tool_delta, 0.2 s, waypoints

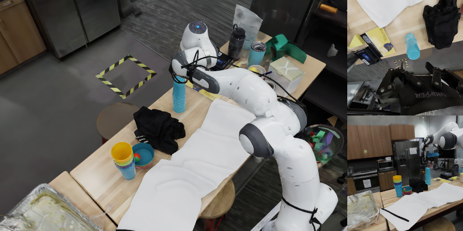R 31 975 961, -15 95 26, -85 1 -52, 77. Camera 1262, 0 81 58, 100 0 0

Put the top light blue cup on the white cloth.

R506503522500500500501
